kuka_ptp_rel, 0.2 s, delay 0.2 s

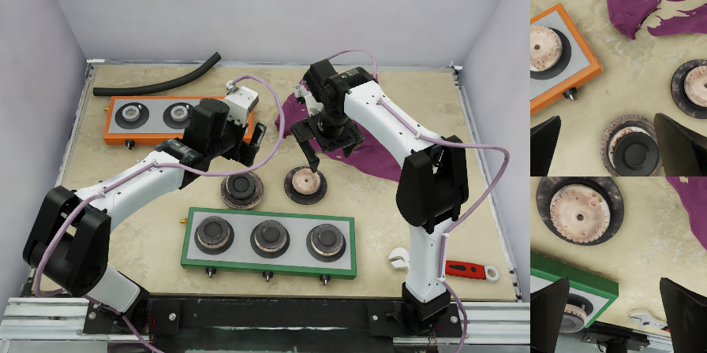R joints 28 116 104 -70 1 0, 347 -129 122, 12 5 -99, 45 -89 1, 87. L joints -31 87 57 -3 -1 1, 375 81 163, 73 -42 -53, -51 -86 -2, 87. Camera -175 32 962, 49 -1 -87, 1 -100 1

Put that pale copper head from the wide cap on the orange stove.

R: PTP_REL {A1 -3.49, A2 -5.06, A3 -5.36, A4 3.04, A5 0.75, A6 0.74}
R: GRIP(87.9)
L: PTP_REL {A1 -2.92, A2 3.58, A3 3.62, A4 -1.03, A5 0.40, A6 0.44}
L: GRIP(88.0)
